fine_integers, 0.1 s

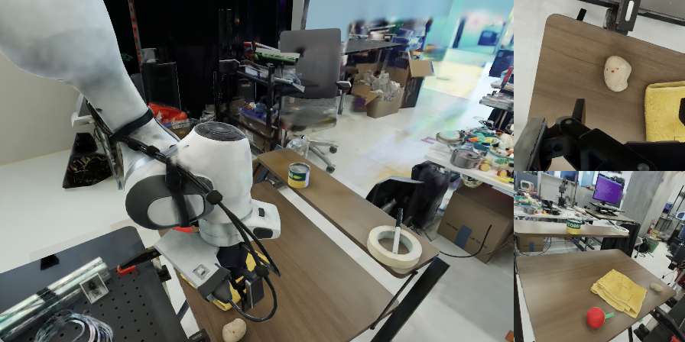R 433 -92 145, -1 0 -100, -27 96 0, 89. Camera 286 -435 649, 44 73 -52, 85 -52 0
43295,-9217,14450,4322,-30999,38,8856

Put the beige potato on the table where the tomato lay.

43325,-9159,14614,4296,-31050,-15,8860
